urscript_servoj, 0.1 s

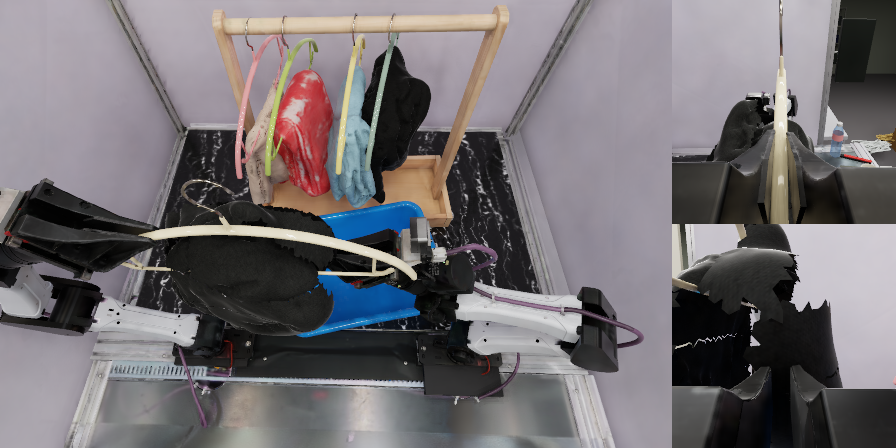R joints 73 55 37 60 -12 10, 52 15 463, 2 76 65, 100 -3 0, 10. L joints -91 38 104 -42 1 -1, -4 212 611, -2 -91 41, -100 2 0, 11. Camera -194 -18 972, 50 3 -87, 3 -100 -1
servoj([1.2704, 0.9642, 0.6400, 1.0502, -0.2007, 0.1823]) # right
rq_move(226) # right
servoj([-1.5824, 0.6688, 1.8157, -0.7284, 0.0094, -0.0158]) # left
rq_move(223) # left

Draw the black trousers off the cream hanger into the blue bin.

servoj([1.2234, 0.9390, 0.6681, 1.0009, -0.2272, 0.2111]) # right
rq_move(255) # right
servoj([-1.5993, 0.6410, 1.7678, -0.7005, 0.0115, -0.0163]) # left
rq_move(255) # left
